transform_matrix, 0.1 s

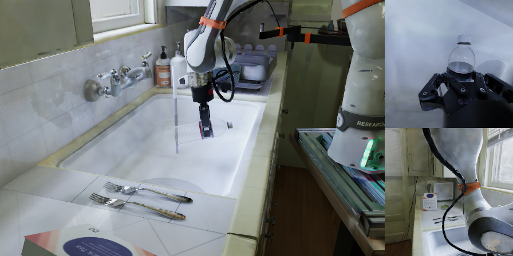R 391 -254 -52, -12 14 -98, 4 99 14, 61. Camera 454 791 409, -1 -92 -39, -100 1 0
matrix: -0.992 0.041 -0.120 0.391 0.024 0.989 0.144 -0.254 0.125 0.140 -0.982 -0.052; gripper: 0.061

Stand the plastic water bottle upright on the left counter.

matrix: -0.981 0.087 -0.174 0.379 0.056 0.983 0.177 -0.223 0.187 0.163 -0.969 -0.018; gripper: 0.021
